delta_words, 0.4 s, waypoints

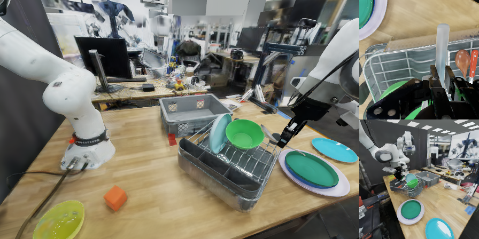R 350 321 359, -11 99 2, -78 -7 -63, 14. Camera 536, 1 55 84, 100 -2 0

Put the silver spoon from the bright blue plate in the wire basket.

R left 92 down 18 near 11 tipaway 1 ccw 8 tipleft 1 close 14
